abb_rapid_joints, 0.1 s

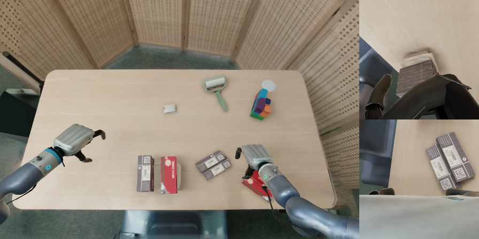R joints 34 -58 22 -121 -5 44 -73, 322 -256 139, -34 41 -85, 94 14 -31, 74, tips -22 84 127, -37 144 137, -41 83 88, -49 72 69, -62 80 53. L joints -7 -59 -56 -109 3 3 89, 370 276 211, -19 -43 -88, 92 -39 0, 76, tips 17 77 131, 31 139 140, 31 77 82, 45 70 68, 61 81 61. Camera 223 -27 897, 36 1 -93, 2 -100 0
T_ROB_R: MoveAbsJ [34.4,-58.0,22.0,-121.3,-5.0,44.0,-73.0], vmax, fine, tool0;
T_ROB_R: g_MoveTo 73.8;
T_ROB_R: Set_thumb [-21.6,83.5,127.4];
T_ROB_R: Set_index [-36.5,144.1,137.4];
T_ROB_R: Set_middle [-40.7,83.1,87.7];
T_ROB_R: Set_ring [-49.1,72.4,68.5];
T_ROB_R: Set_little [-62.2,80.2,52.9];
T_ROB_L: MoveAbsJ [-6.9,-59.1,-56.0,-108.8,3.2,2.5,88.5], vmax, fine, tool0;
T_ROB_L: g_MoveTo 75.9;
T_ROB_L: Set_thumb [17.3,76.6,131.1];
T_ROB_L: Set_index [30.7,139.3,140.3];
T_ROB_L: Set_middle [30.9,77.0,82.0];
T_ROB_L: Set_ring [45.0,69.5,68.2];
T_ROB_L: Set_little [61.0,80.6,60.6];

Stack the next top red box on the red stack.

T_ROB_R: MoveAbsJ [33.5,-60.9,20.5,-119.3,0.3,55.5,-67.7], vmax, fine, tool0;
T_ROB_R: g_MoveTo 82.3;
T_ROB_R: Set_index [-36.5,143.9,137.4];
T_ROB_L: g_MoveTo 81.8;
T_ROB_L: Set_thumb [17.3,76.8,131.0];
T_ROB_L: Set_index [30.8,139.0,140.4];
